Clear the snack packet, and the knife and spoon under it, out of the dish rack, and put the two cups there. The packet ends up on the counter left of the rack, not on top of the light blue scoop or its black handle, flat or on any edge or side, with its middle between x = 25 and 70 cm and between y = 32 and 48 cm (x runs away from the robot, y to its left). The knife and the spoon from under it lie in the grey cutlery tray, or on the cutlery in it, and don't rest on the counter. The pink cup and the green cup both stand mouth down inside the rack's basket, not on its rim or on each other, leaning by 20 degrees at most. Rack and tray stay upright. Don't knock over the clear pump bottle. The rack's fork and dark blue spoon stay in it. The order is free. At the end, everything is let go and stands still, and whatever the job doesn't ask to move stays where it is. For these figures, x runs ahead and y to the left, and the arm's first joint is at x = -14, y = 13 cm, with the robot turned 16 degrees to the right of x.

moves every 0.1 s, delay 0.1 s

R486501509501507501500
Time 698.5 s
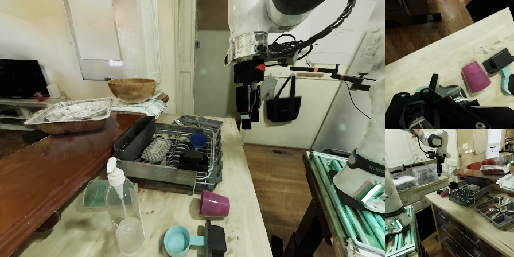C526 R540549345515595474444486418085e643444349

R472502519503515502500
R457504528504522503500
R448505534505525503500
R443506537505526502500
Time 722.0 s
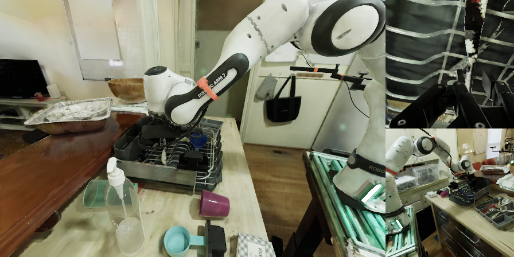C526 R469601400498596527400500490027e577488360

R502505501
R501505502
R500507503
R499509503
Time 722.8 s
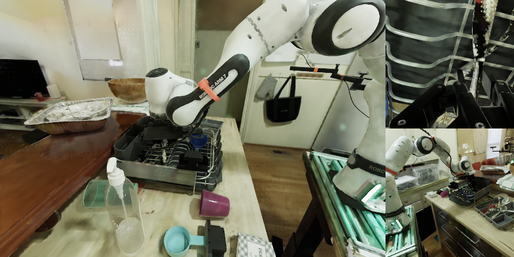C526 R471602400499596527400502491027e577488360

R494505503
R495505503
R495505502
R496504502501499500473
R496502501501499500473
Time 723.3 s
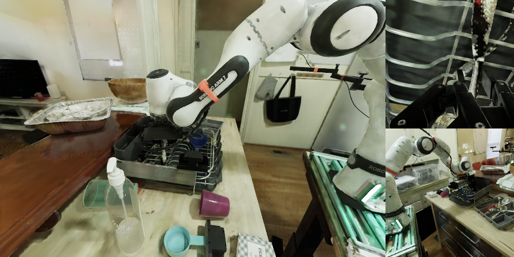C526 R470603401498596527400501490026e577488360

R496500501500500500475
R497499501500500500485
R498500500500500499487
R499499500500500499488
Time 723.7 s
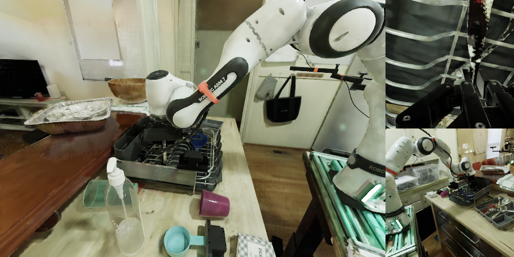C526 R469604401497596527401500490012e576489360

R500499500500500499488
hold
R502499500
R503499500
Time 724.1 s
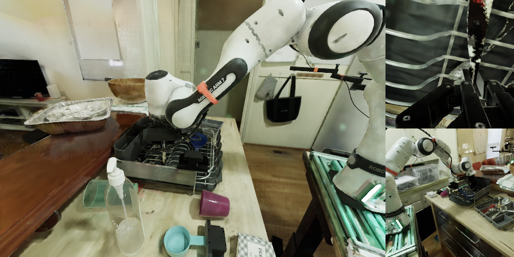C526 R469604401497596527401500490012e576490360

R502499500
hold
hold
hold
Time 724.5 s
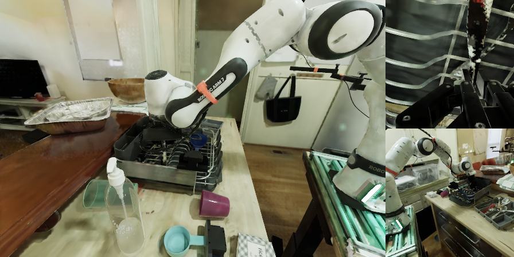C526 R469604401498596527401501490012e576490360

hold
R501480499
R502461499
R507442503503494501490
R512428506505489502490
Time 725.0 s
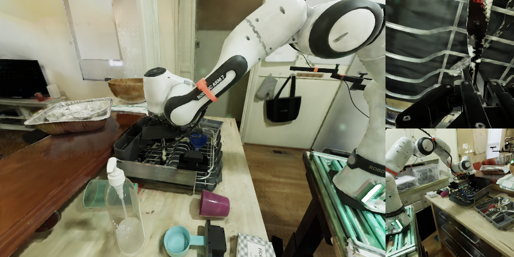C526 R468600402498596528401501489012e577488360

R524433523507484502490
R536444538507481501490
R544464553505481500490
R546479562502481500490
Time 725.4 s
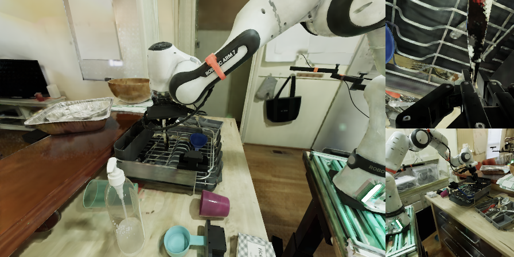C526 R469583407493594533403501477012e583478360

R545491567499483500490
R542496566497483500490
R538499562495484500490
R534500559493484500490
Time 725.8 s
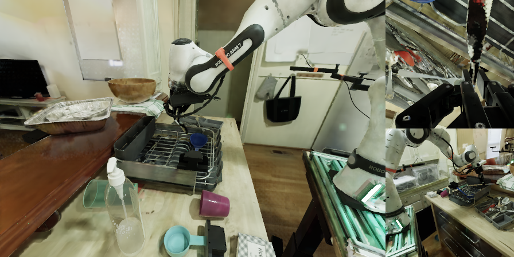C526 R482578433490594532409504460012e590472370

R531501557492484500490
R529501558493484500490
R525504560495484501490
R522508562496485502490
